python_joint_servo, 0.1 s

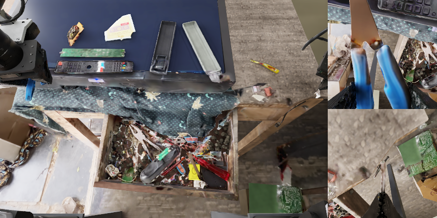R joints -17 106 86 -65 3 16, 348 -426 98, 7 -8 -99, -56 -82 3, 3. L joints -5 94 92 -81 -1 -13, 311 285 189, 12 1 -99, 13 -99 0, 49. Camera 59 -2 550, 44 1 -90, 0 -100 -1
right.servo_j([-0.302, 1.856, 1.506, -1.129, 0.053, 0.288])
right.gripper.move(0.003)
left.servo_j([-0.092, 1.632, 1.599, -1.414, -0.020, -0.231])
left.gripper.move(0.049)

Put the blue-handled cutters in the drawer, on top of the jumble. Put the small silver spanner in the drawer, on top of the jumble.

right.servo_j([-0.303, 1.599, 1.223, -1.023, -0.028, -0.223])
right.gripper.move(0.000)
left.servo_j([-0.310, 1.426, 1.403, -1.366, -0.074, -0.476])
left.gripper.move(0.008)
